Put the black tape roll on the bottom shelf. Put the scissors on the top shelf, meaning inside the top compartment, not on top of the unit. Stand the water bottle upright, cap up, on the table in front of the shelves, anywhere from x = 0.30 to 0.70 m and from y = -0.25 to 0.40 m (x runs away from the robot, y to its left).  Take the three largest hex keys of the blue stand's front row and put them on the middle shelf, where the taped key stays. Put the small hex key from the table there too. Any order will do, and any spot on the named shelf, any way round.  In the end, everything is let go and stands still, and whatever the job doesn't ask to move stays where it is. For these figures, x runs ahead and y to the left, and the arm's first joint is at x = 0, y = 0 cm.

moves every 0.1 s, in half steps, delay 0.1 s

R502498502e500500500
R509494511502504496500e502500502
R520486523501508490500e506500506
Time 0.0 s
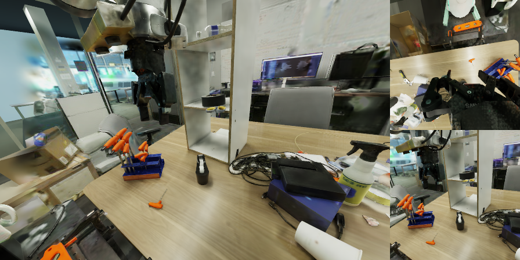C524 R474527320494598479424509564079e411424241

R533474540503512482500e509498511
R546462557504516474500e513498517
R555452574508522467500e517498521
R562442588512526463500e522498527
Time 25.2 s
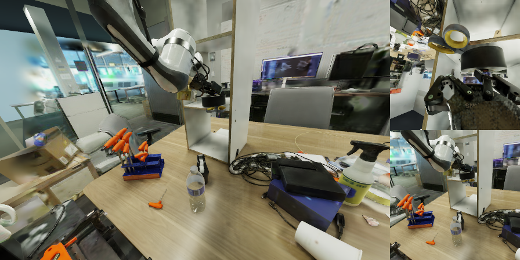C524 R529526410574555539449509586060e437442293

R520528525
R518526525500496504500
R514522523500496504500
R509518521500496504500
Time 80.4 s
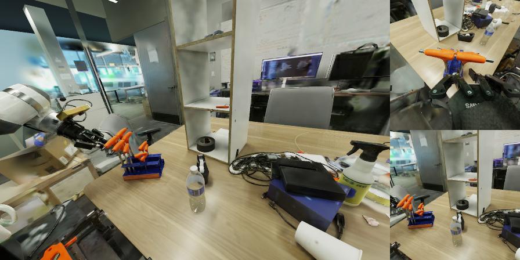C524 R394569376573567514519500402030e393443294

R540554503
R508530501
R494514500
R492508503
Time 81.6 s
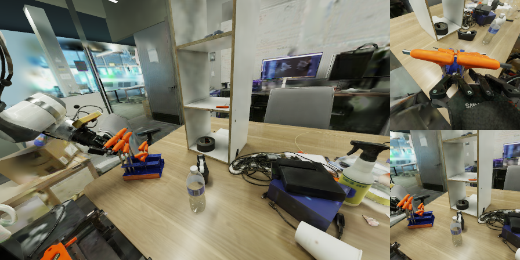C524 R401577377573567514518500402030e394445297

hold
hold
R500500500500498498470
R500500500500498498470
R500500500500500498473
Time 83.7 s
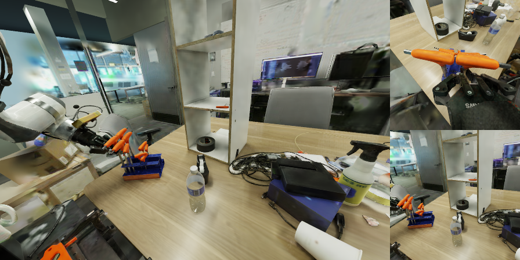C524 R401576377573567515519501402010e394444297

R502400498
R500394494
R499392492
R499396488
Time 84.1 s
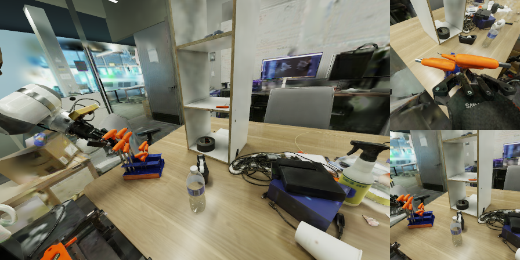C524 R401567378573567516519502402011e396441293

R499400486
R497402486
R493404482501504512490
R487406479506506524490
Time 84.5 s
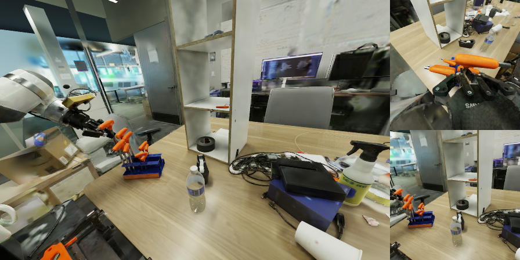C524 R401555379573567516519503402011e398436286

R484416473508508536490
R482428469513508545490
R484440469515508549490
R486448469517508551490
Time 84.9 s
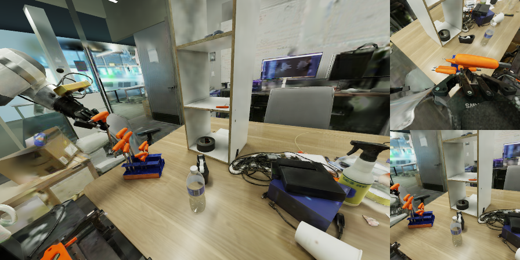C524 R397546378562576518513512402011e403431277

R490454469519508551490
R494456470522508553490
R508454473523512551490
R520450475525516546490
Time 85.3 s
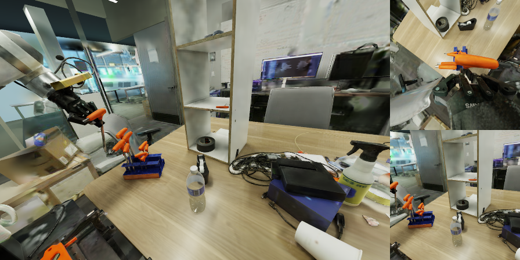C524 R395541376543587524503525403011e409426265

R541446479527522542490
R555442482531526538490
R569442487532530534490
R577440489532534530490
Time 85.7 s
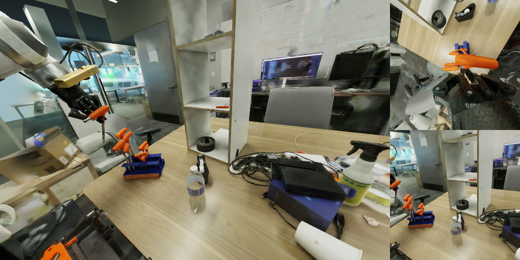C524 R401536375528590532486537408011e414424254

R582442490530534526490
R584442494528534522490
R586444498527534518490
R588444500527534514490
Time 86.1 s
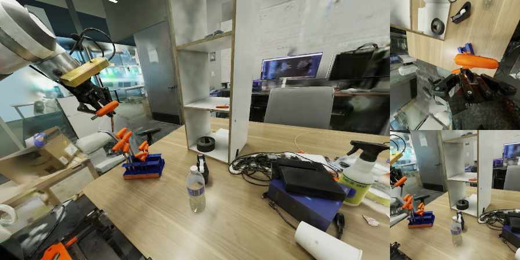C524 R413530374524589539466546418011e417423245

R590446504527534512490
R593446506525534508490
R595446506524532506490
R595446508524532506490
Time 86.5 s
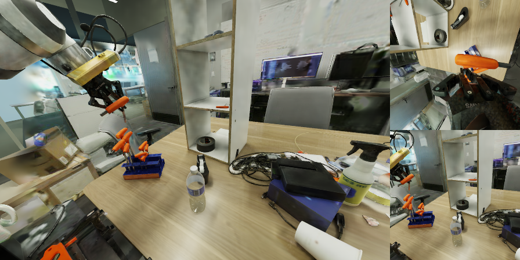C524 R426525375526586544449551431011e418424240

R595446510522532504490
R597448509522532504490
R597448511522532504490
R599448515522532504490
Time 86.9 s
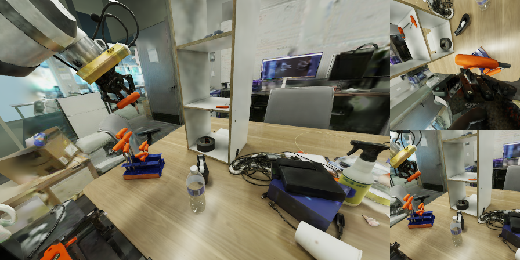C524 R440521376531583547436555446011e418424238

R602448521522532503490
R602448527522532503490
R604452533520532503490
R605458539520530505490
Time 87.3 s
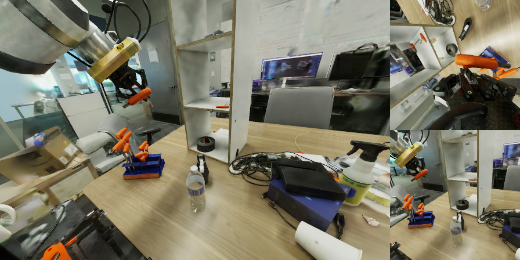C524 R453517376536579549427557463011e417424238

R605464545520530505490
R608468549518530505490
R608472553519528507490
R608474555519528507490
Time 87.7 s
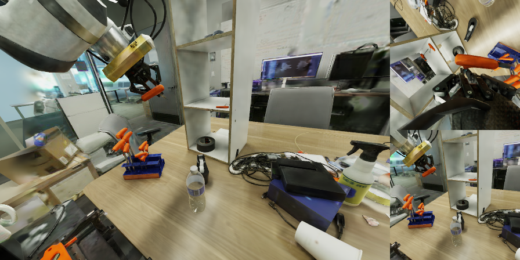C524 R467515378541577550420556480011e418423243

R608478559519526507490
R606482561519526507490
R605486565517524507490
R605490569517522507490
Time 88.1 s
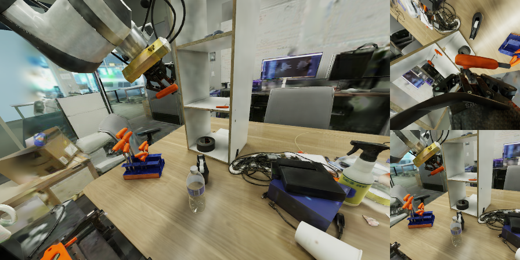C524 R480514383544575550415552496011e421424251

R603494573517522507490
R601498575517520509490
R597504578517520511490
R596506582517518513490
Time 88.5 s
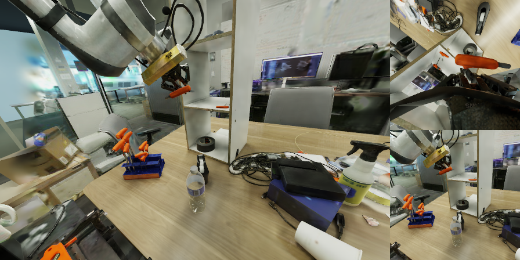C524 R492516390545574550413548509011e425425261

R594512584517516511490
R592514586515512511490
R590518586513510509490
R588520586513508509490
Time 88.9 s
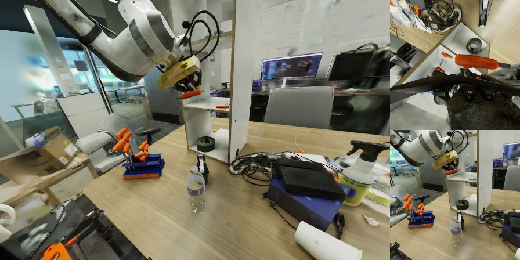C524 R504520398544574551410539521011e430429273

R584520589513508509490
R584522590513506509490
R584522590515506511490
R584522590515506511490
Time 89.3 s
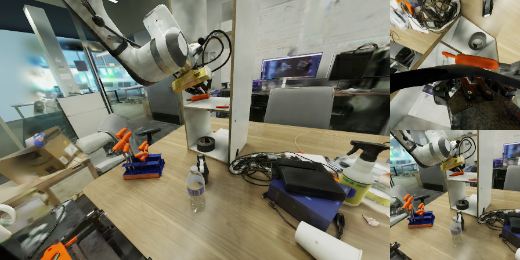C524 R513525407542574552410532528011e436435283

R584522589515508511490
R584520587515508511490
R565512572513504507490
R558510564511502507490
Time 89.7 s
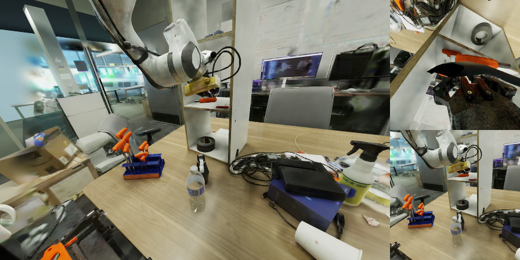C524 R523531416541574554409525534011e444443291

R552510559509502507490
R548506555508502505490
R543504547506502506490
R535508540504500504490
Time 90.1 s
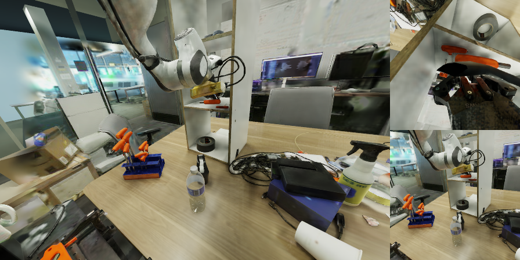C524 R529534422540573556410521538011e449450295

R528508532
R524508526
R522508523
R521506521
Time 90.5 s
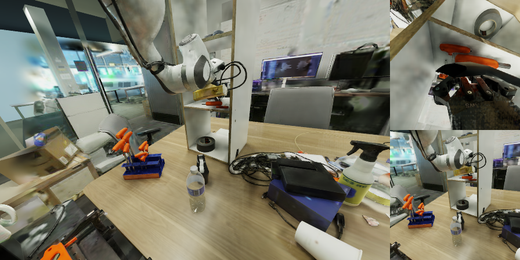C524 R531537425540573556410520539011e451454298

R519506521
R519504519502498502490
R517500517
R515500513
